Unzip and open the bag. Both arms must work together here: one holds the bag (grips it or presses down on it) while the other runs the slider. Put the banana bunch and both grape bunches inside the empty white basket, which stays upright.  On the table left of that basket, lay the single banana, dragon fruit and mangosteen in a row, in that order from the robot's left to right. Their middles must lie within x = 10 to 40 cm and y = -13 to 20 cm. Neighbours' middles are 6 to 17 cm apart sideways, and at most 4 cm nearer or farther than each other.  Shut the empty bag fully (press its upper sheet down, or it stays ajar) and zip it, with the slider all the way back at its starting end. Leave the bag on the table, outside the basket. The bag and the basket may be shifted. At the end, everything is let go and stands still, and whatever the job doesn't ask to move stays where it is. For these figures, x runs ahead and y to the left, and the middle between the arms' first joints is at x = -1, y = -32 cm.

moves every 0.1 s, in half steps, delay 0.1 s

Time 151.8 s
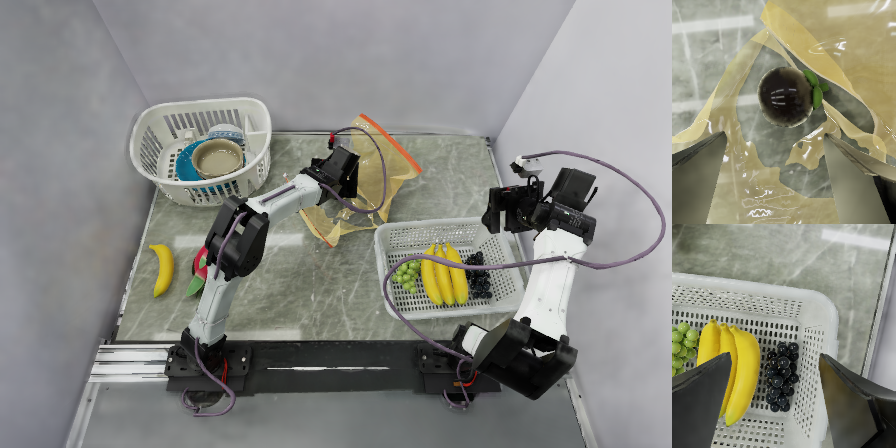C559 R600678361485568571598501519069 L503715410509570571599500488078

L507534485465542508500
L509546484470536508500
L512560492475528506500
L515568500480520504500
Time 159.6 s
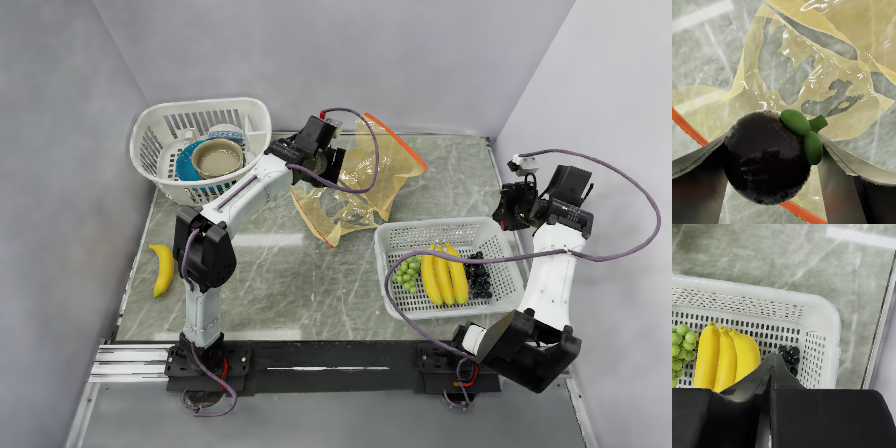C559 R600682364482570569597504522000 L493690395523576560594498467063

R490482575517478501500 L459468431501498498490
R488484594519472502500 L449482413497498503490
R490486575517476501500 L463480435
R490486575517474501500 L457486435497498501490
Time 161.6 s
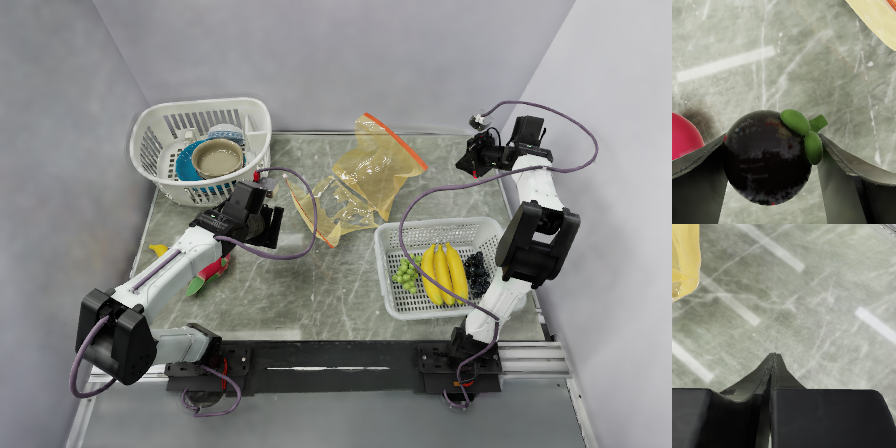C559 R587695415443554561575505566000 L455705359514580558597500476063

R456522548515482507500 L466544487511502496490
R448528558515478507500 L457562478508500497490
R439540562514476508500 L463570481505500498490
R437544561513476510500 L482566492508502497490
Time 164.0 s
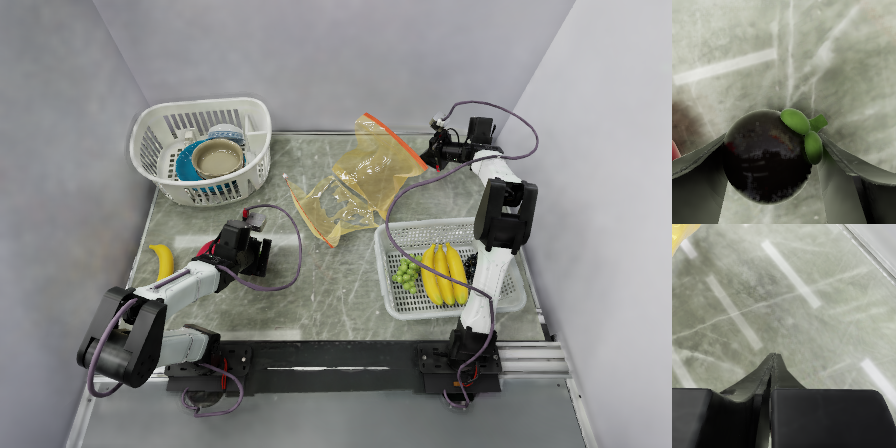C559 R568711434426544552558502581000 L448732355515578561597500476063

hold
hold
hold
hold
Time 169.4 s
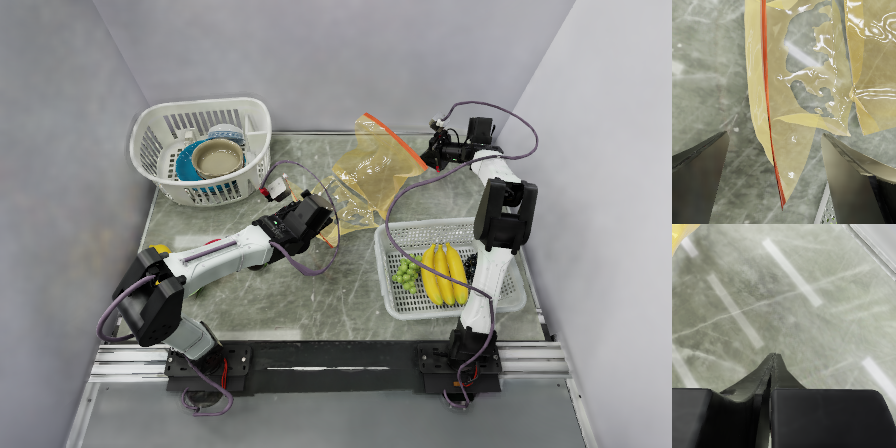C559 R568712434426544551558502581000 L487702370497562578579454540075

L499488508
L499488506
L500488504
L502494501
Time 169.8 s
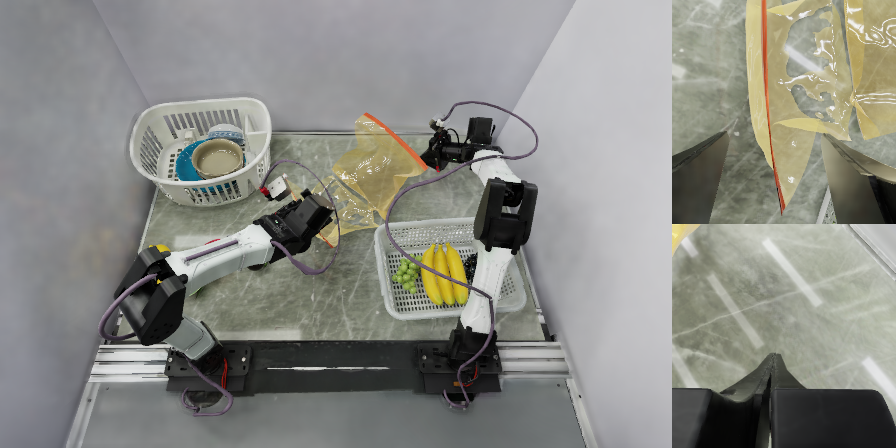C559 R568712434426544551558502581000 L486701370496561579579454540075

hold
hold
hold
hold
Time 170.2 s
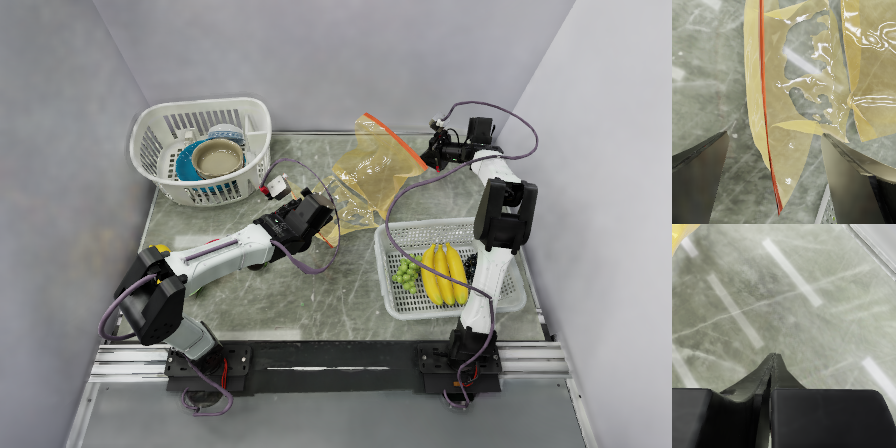C559 R568712434426544551558502581000 L486700371495560580579453540075

L494512513498502499471
L490522526498502499471
L492524527498502499479
L497532527
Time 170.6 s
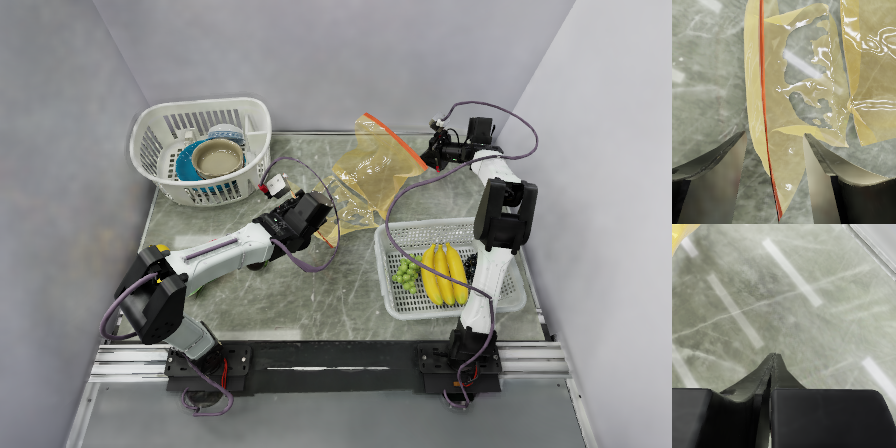C559 R568712434426544551558502581000 L485701374493559580579453541046

L504534520496506498500
L506534516496506498500
L505530509495506498500
L504528506495506498500
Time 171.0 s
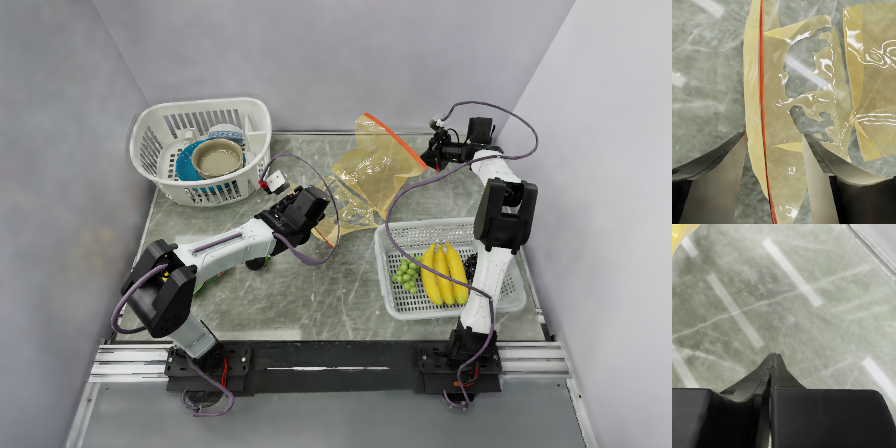C559 R568712434426544551558502581000 L484703378493559581579454541046

L504528506495506498500
L503530508495506498500
L503532508495506498500
L503530508495506498500
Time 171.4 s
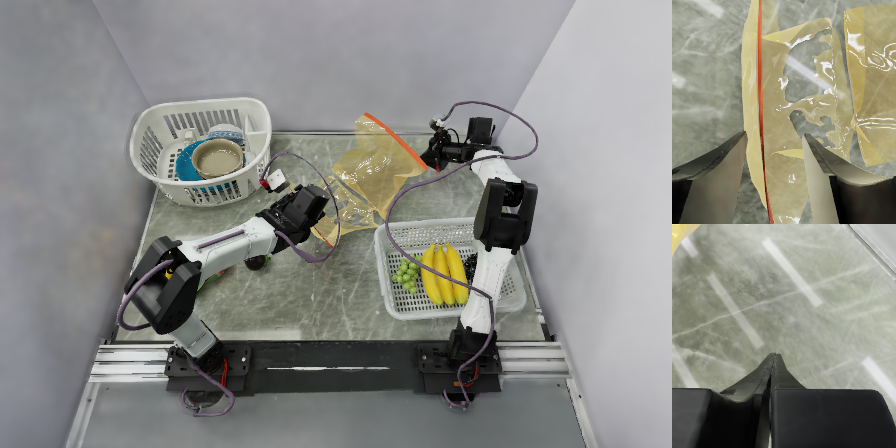C559 R568712434426544551558502581000 L484705380493559580579454540046

L505526504495506496500
L504524500495506498500
L504522495495504498500
L503520493495504498500
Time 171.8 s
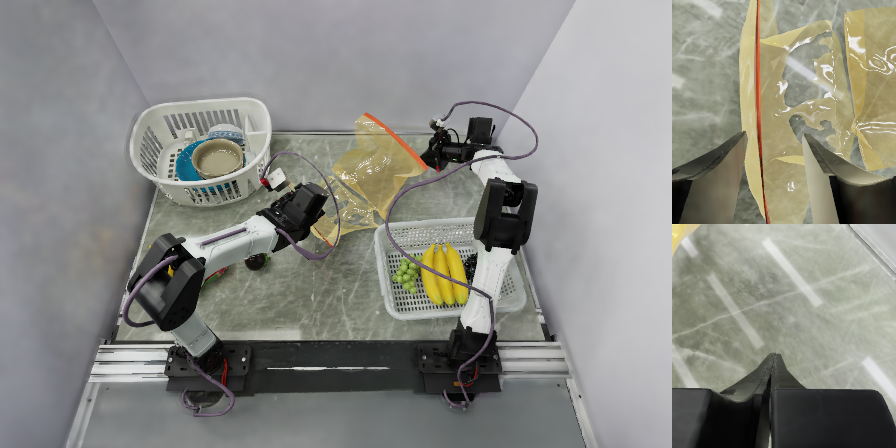C559 R568712434426544551558502581000 L484705381494559581579454540046

L503520493495504498500
L503518493495504498500
L503518493495504498500
L499518493
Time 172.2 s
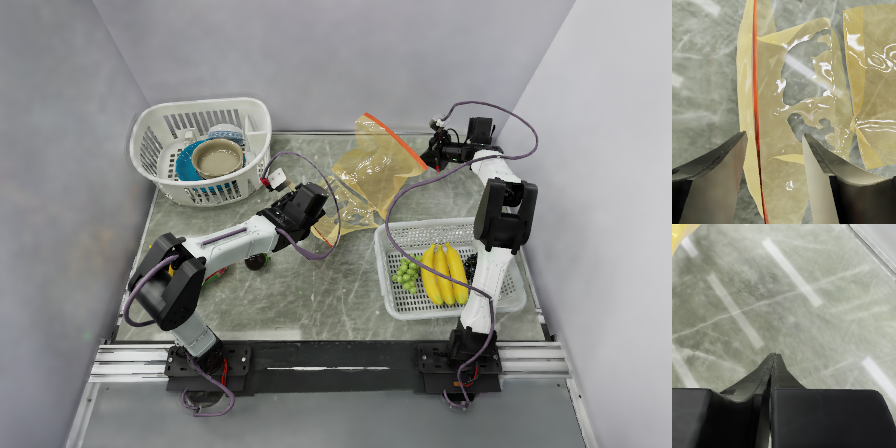C559 R568712434426544551558502581000 L485706381495559580579453539046

L496516494
L498512495
L499504497
hold
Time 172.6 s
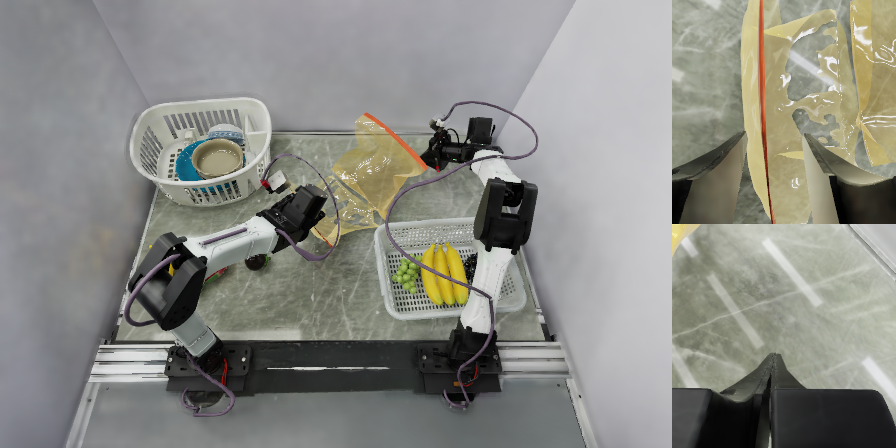C559 R568712434426544551558502581000 L485708380496561579579454540046

hold
hold
L500498500502500501460
L500498500502500501460
L500498500502500501467
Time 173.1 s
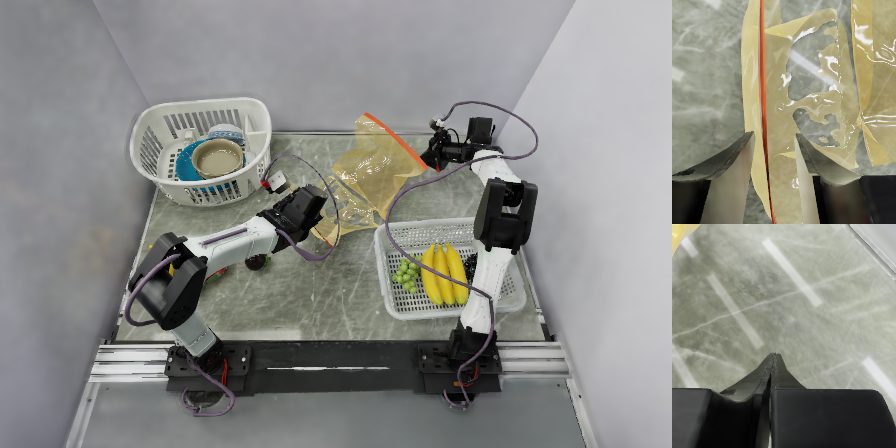C559 R568712434426544551558502581000 L485708380496561579579454540006

L500496500502500501495
hold
hold
hold
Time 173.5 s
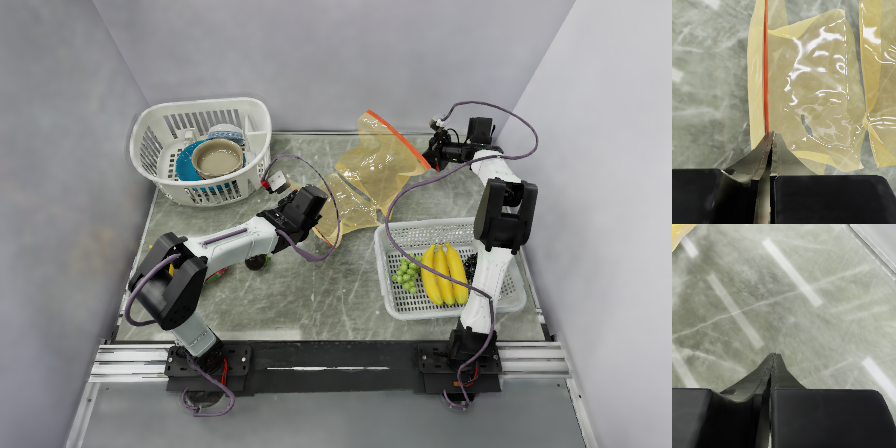C559 R568712434426544551558502582000 L485708380496561579579453539002

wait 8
R479486493500496500500
R458472485500490500500
R435444473500488500500
R423416461499490497500
R420392448497494492500
R423370441497498488500
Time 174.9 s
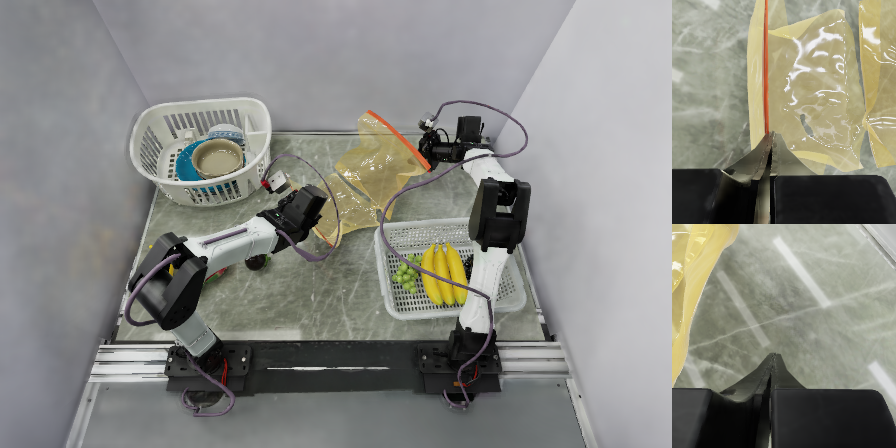C559 R559710431424546546553503585000 L485708380496561579579453539002

R430378437495502487500
R436400438491504485500
R449430444487506485500
R449450442485508484500
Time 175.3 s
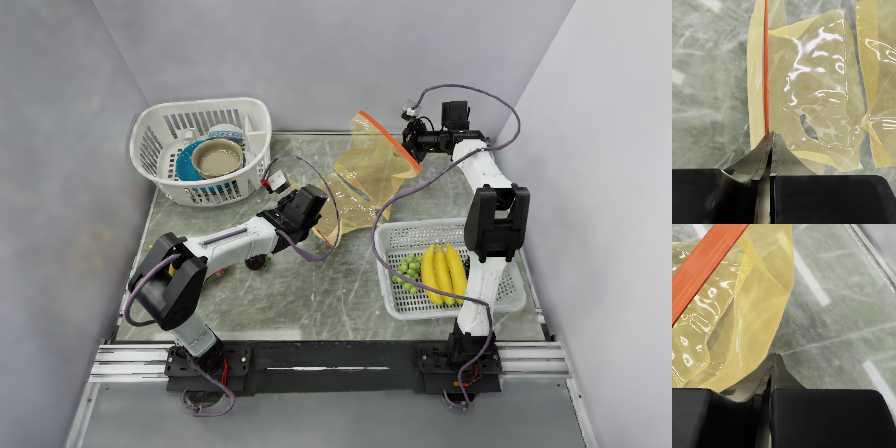C559 R544694424426551543550500587000 L484708381496560580580454539002

R448454439484508482500
R451454438488508483500
R445452438490508484500
R445454438491508485500
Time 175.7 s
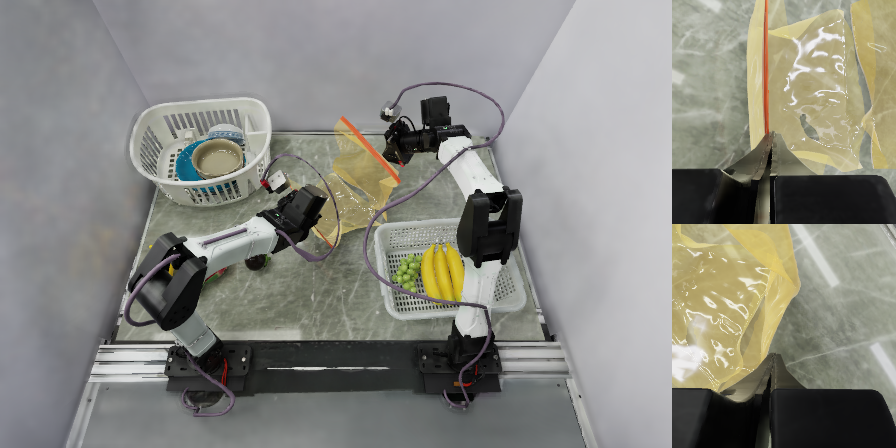C559 R534693417430560539550502587000 L484708381496560580580454539002

R451460443491508485500
R449470442491508485500
R454476446492508483500
R460478449493510486500
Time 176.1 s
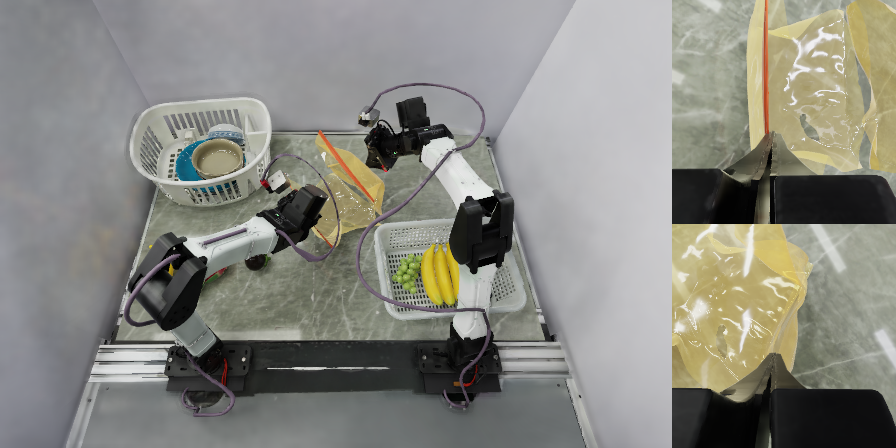C559 R523693410435567536550502587000 L484708381496560580580454539002

R474474460496510489500
R484470467498510490500
R493470473499508493500
R492470474501508494500
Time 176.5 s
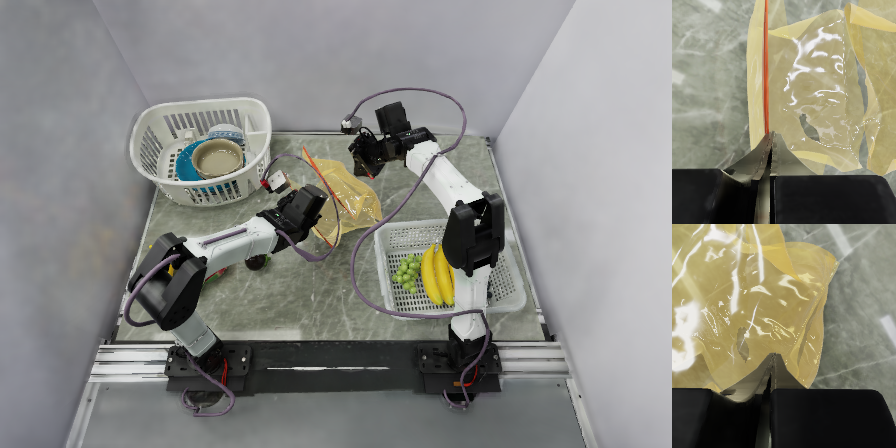C559 R517695405439572534551503586000 L484708381496560580580454539002

R489470475502506496500
R491470476502506496500
R495470478502506496500
R498472479502506496500
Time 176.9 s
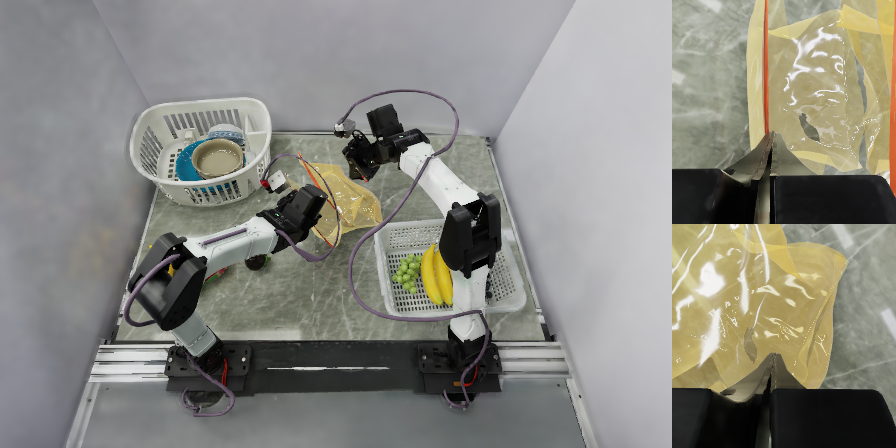C559 R514695403441574534551502586000 L484708381496560580579454539002

R496472479502506496500
R498472479
R502472481
R507470485
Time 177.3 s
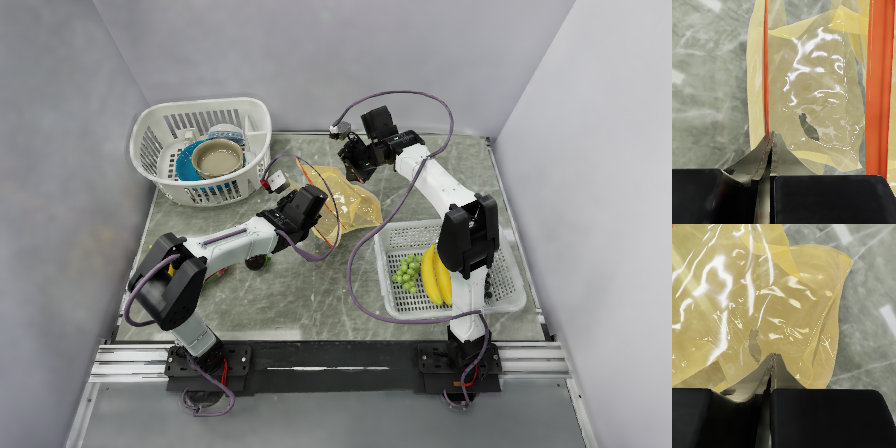C559 R512696402442575534552501586000 L484708381495560580579454540002

R510470487
R510470487
R510470487
R509472489
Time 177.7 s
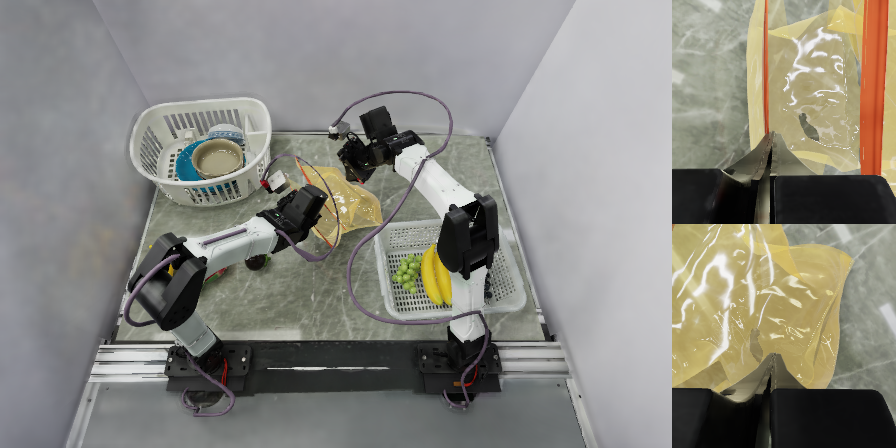C559 R512695402443575535553501585000 L484708381495560580579454540002

R507480490
R503496493
R502512495
R502518496495498498500
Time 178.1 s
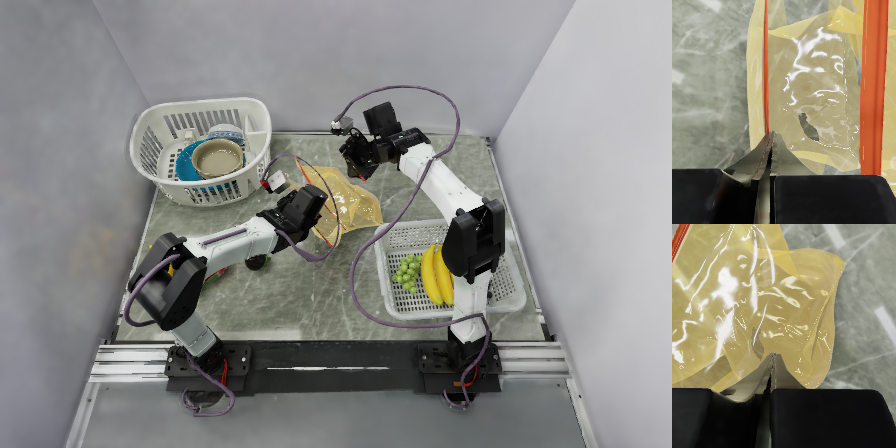C559 R513690401443573537554499584000 L484708381495560580579454540002

R501516498
R500512500
R498510504
R498510504
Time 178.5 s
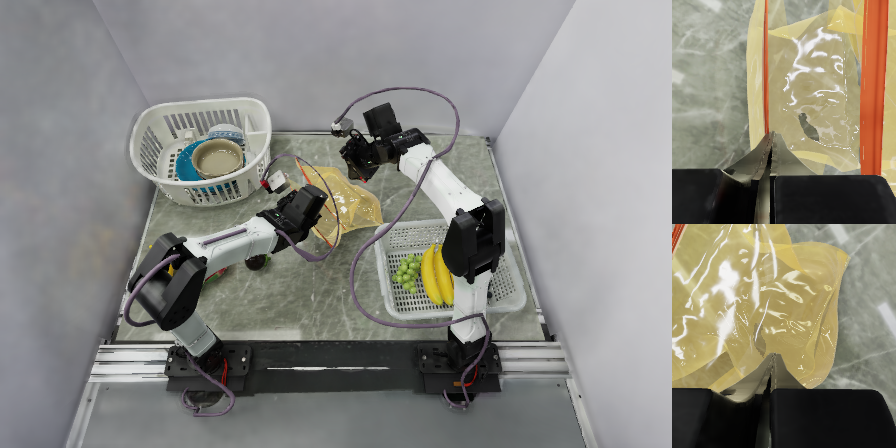C559 R514691400443574536554500584000 L484708381495560580579454540002

R498510505
R498508505
R498508505
R497506503
R497502503
R497494503
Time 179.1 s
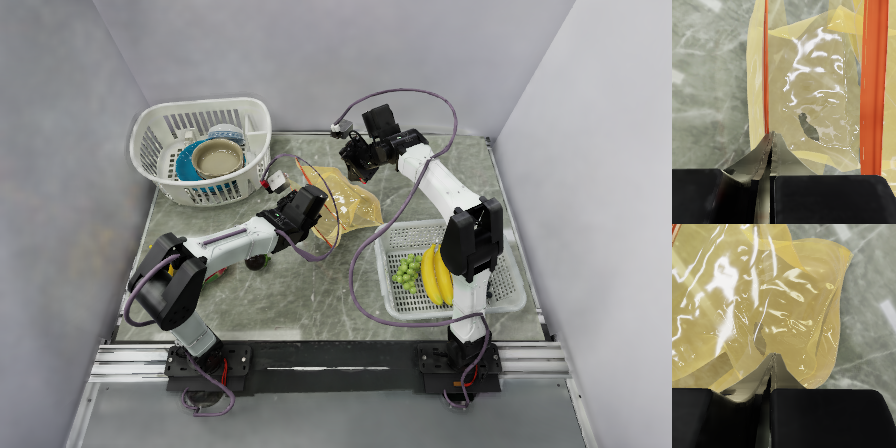C559 R513693400444575535554501584000 L484708381495560580579454540002

R498492504
R498492504
R499494502
R497496501
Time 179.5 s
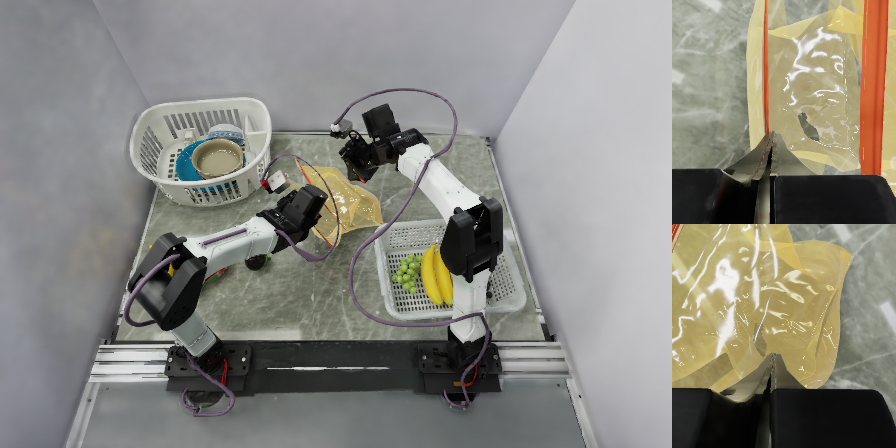C559 R513692400443575535553501585000 L484708381495560580579454540002

hold
hold
L500502500500500500527
L500502500498500499527
L502500501501500498523
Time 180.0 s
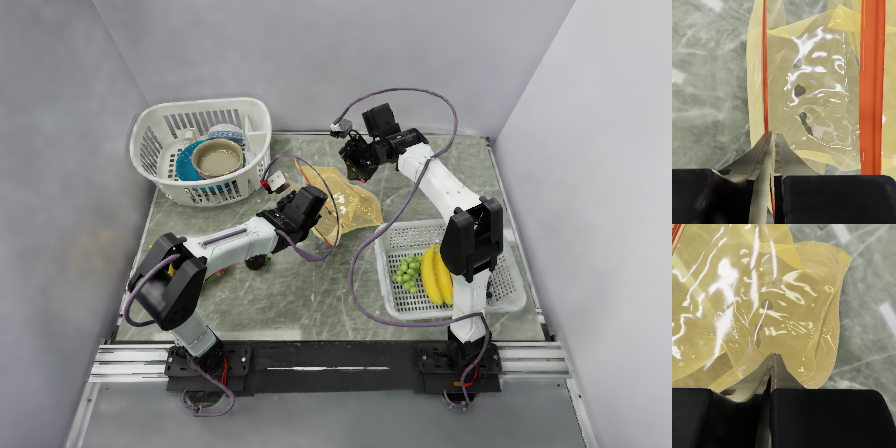C559 R513692400443574535553501585000 L484708380495561579580455540016

L506494505
L507492508
L506492507
L505492509
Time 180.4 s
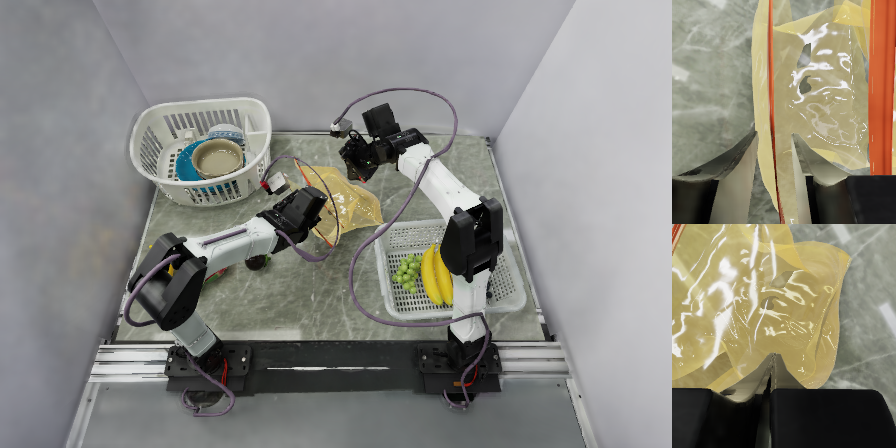C559 R513692400443574535553501585000 L484709380495562578580456540029

L507474494
L506458483
L501440474
L499424469
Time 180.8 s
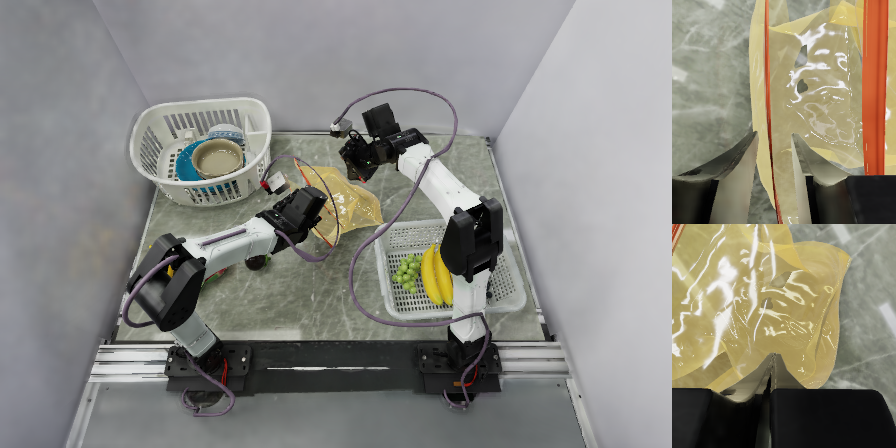C559 R513692400443574535553501585000 L484707378496562579580455539029

R488506492498500499500 L485432500
R476512485497500497500 L472444533504496495500
R464518477 L460464559504496495500
R456522471496498494500 L454478572504498495500
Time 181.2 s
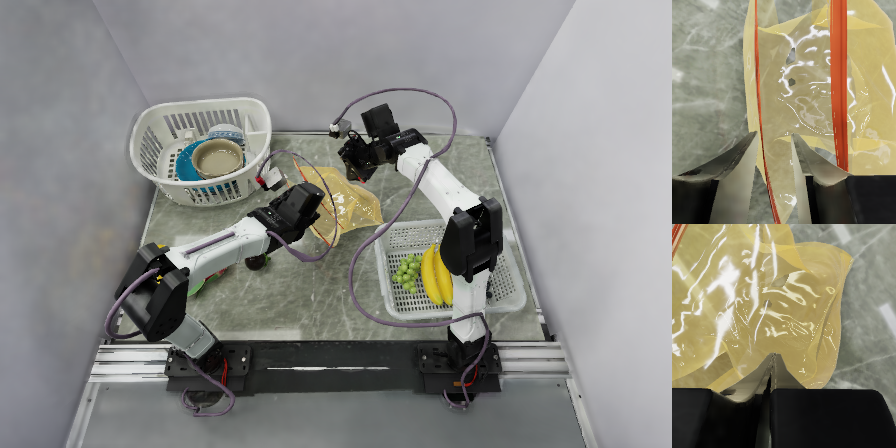C559 R512692399443575534552501585000 L482701378497561579579453539029

R458528472497500492500 L464476580507502494500
R463534475495502491500 L477476584510506493500
R480530486496506494500 L494480566509508495500
R487532490496508494500 L496478562509508495500
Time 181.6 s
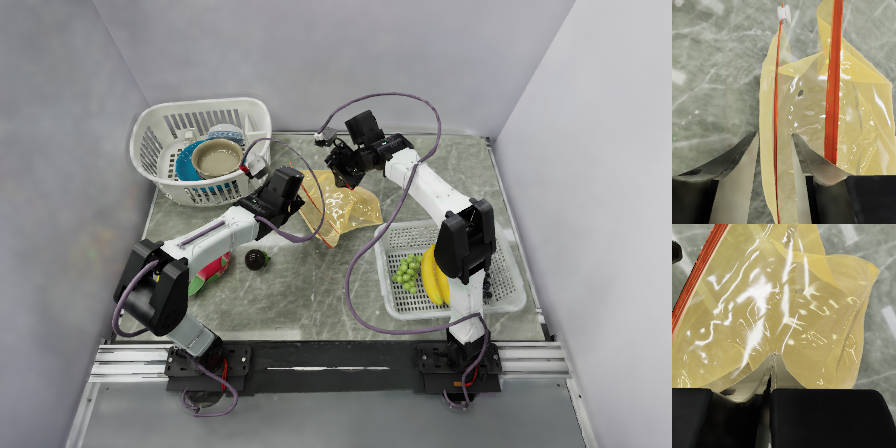C559 R504694394443576531548501588000 L473701387495561579578453542029

R493532492498508495500 L498476558510508493500
R493538492498508495500 L495474564510506493500
R493538490497506497500 L495476555510504493500
R499536493497506497500 L500476548509504495500
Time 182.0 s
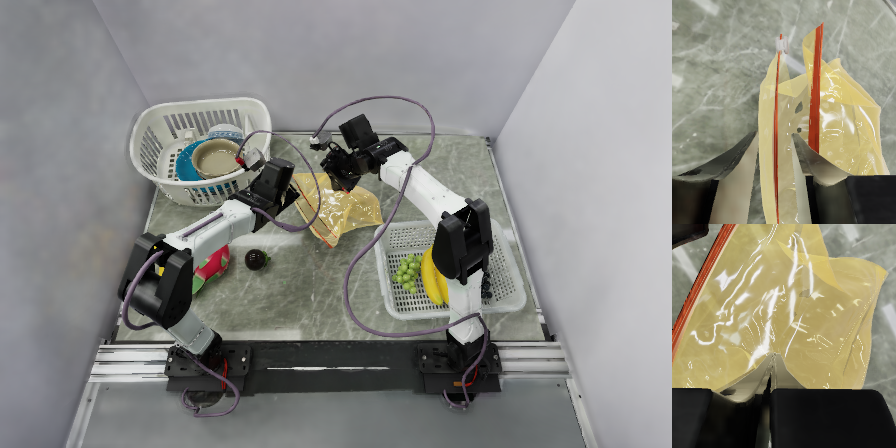C559 R502697393444577530548501588000 L470701394497561579578452540029

R503532497497506497500 L504476544509504495500
R505532498497506497500 L502474545509504495500
R508532497497506497500 L498476543509502495500
R509534495497506497500 L499476541509502495500
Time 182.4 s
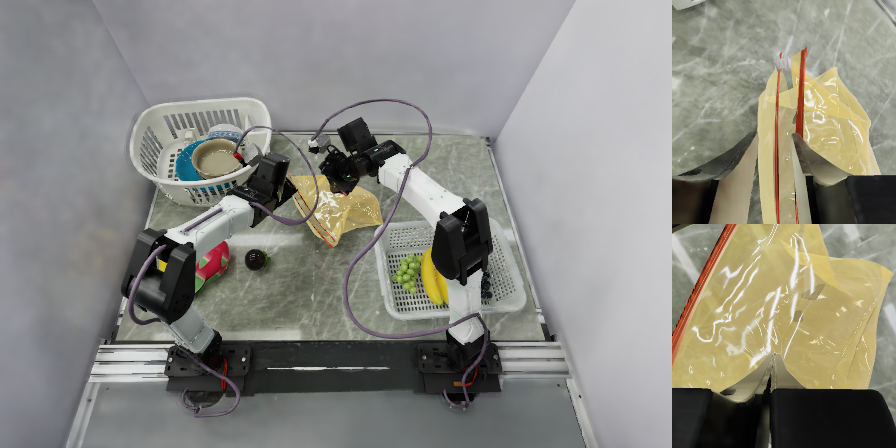C559 R502698393444577531548501588000 L468701397498560580578451539029

R509534495497506497500 L500476539509502495500
R509530495497506497500 L502476540509502495500
R508524497499506497500 L501476538509502495500
R508522497499506497500 L505476533508502497500
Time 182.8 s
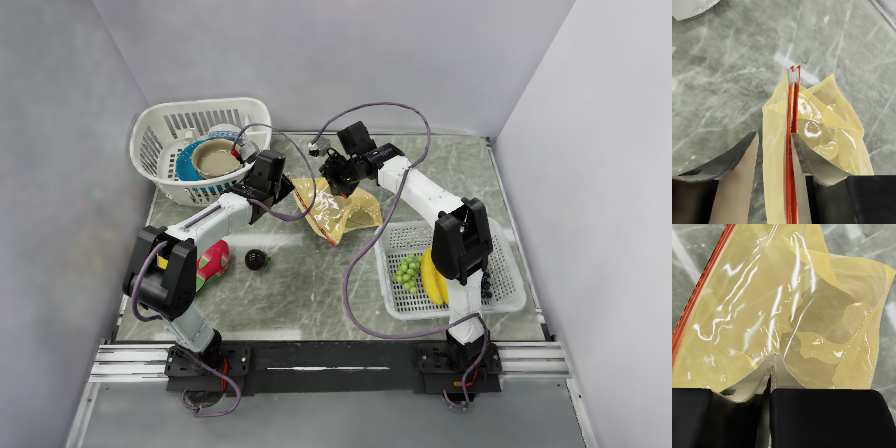C559 R502701393444577530548501588000 L467701399499560580578450539029

R508520497499506497500 L506474529508502497500
R508516497499506497500 L508474526508502497500
R508514497499506497500 L508476526506502496500
R509514495499506497500 L507476523506500496500
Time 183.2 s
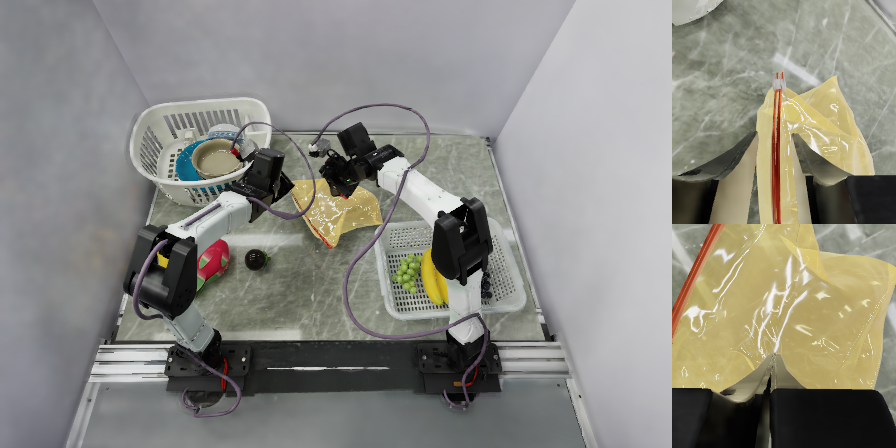C559 R502702393444577530549501587000 L467701400499560580578450538029

R509510495497506497500 L506476525506500496500
R508508493497504497500 L504482520505500498500
R509508491497504497500 L501492512
R509508491 L500498504
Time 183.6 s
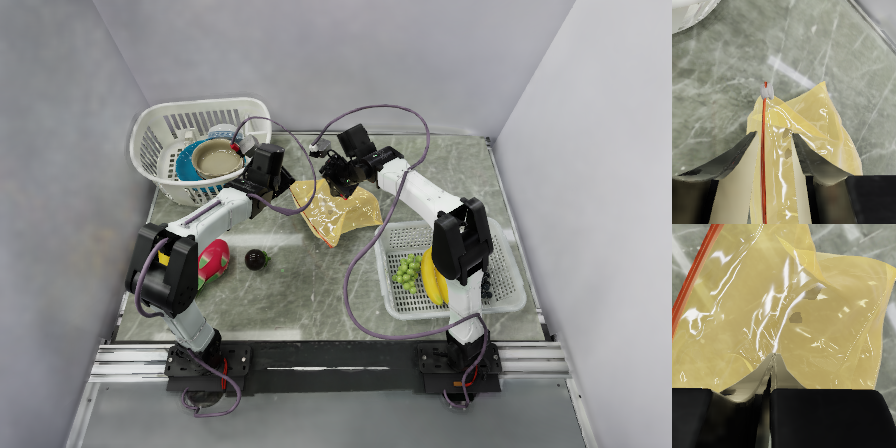C559 R502702393444576532550501586000 L468698403500558582577448537029

R506508492
R504506495
R503506493
R503506493
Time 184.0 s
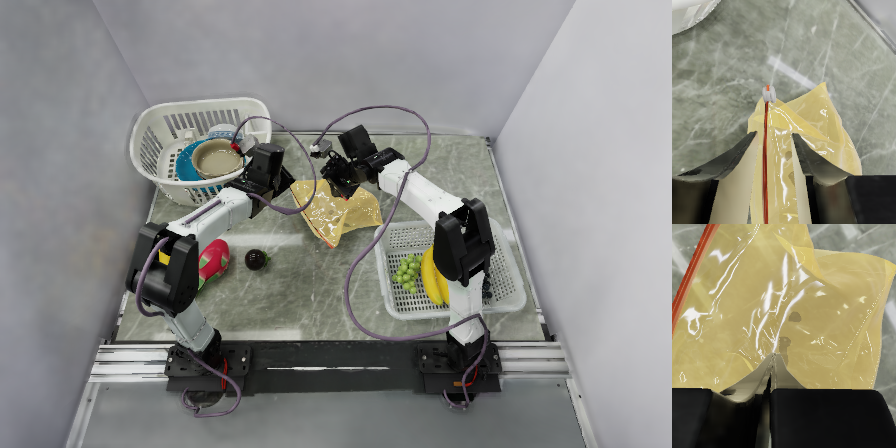C559 R502702393445577533551500586000 L468698403500558582577448536029

R502506495
R502506495
R502506495
R502506495
R502506495
R502506495
R502506495
R502504496
R502504496
R501504498
R501504498
R501502498
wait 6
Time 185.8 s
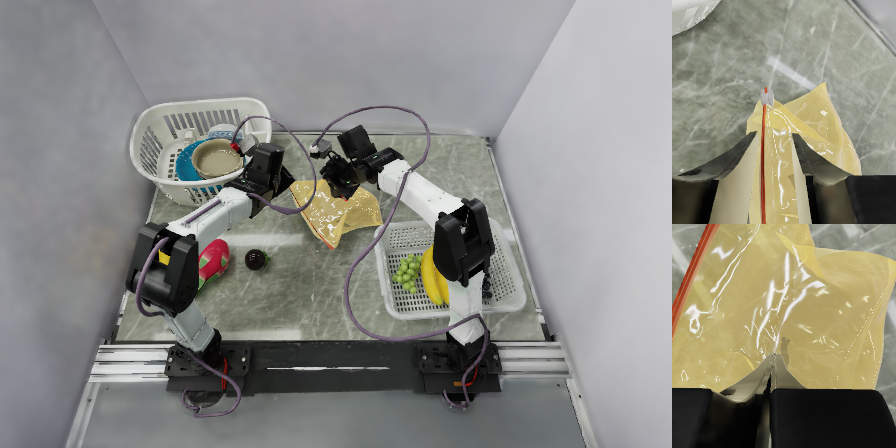C559 R502702393445577532551500586000 L468698403500558582577448537029

L491504511501498498500
L483506519502496496500
L478508525503494497500
L484508521
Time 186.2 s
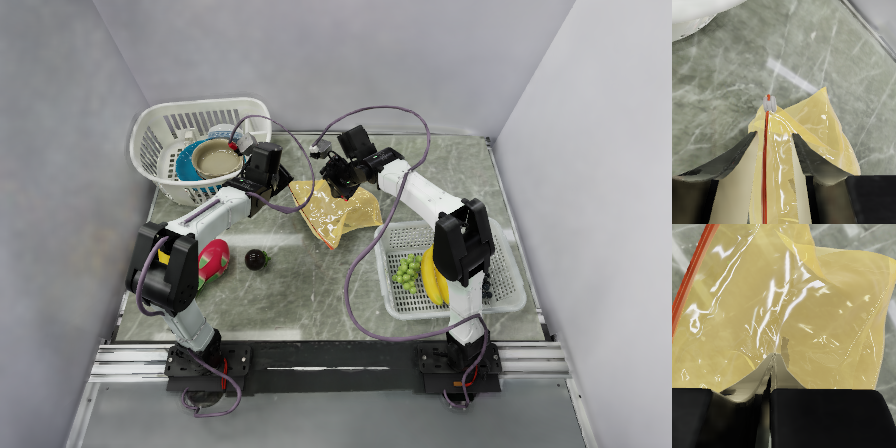C559 R502702392445577532551500586000 L465699405498557582576447538029

L495510520
L503510517
L504512520
L503514519
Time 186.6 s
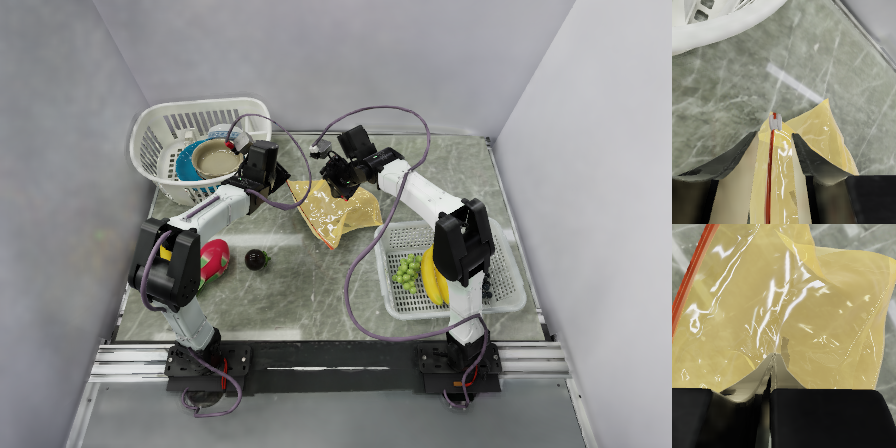C559 R502702392445577532551500586000 L464700408498556583575447538029

L501514518
L502510516
L504506511
L504504506
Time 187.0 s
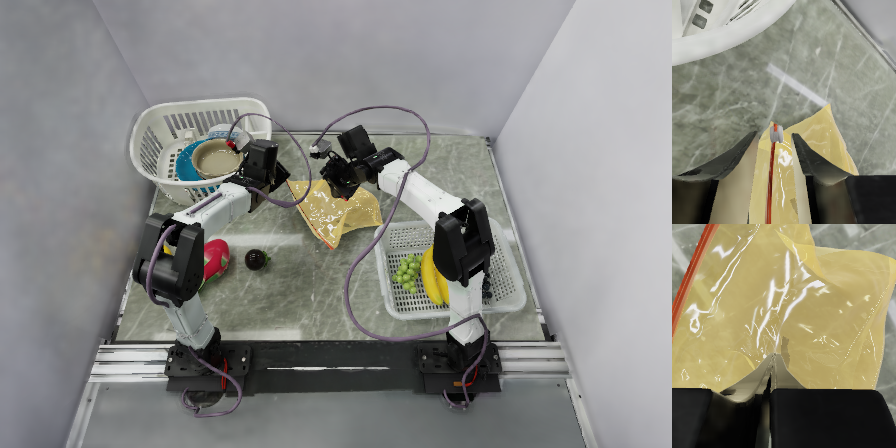C559 R502702392445577532551500586000 L464702410498556583575447539029

L505502502
L504504502
L504504502
L504504502
L503504499
hold
